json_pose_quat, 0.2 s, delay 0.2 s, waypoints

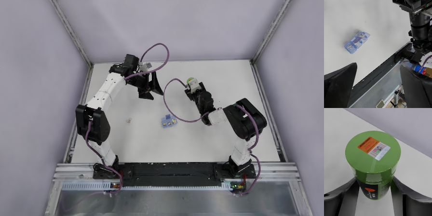R 450 -133 110, 97 23 -12, 26 -88 39, 49. L 334 76 209, 13 -70 -70, -11 -71 69, 72. Camera -169 19 955, 50 4 -87, 0 -100 -4
{"right": {"position": [0.450, -0.133, 0.110], "rotation": [0.058, 0.709, 0.234, 0.663], "gripper": 0.049}, "left": {"position": [0.334, 0.076, 0.209], "rotation": [0.378, 0.922, -0.027, 0.080], "gripper": 0.072}}

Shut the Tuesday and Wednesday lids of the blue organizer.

{"right": {"position": [0.478, -0.163, 0.084], "rotation": [-0.081, 0.753, 0.138, 0.638], "gripper": 0.007}, "left": {"position": [0.311, 0.071, 0.182], "rotation": [0.414, 0.862, -0.182, 0.227], "gripper": 0.074}}
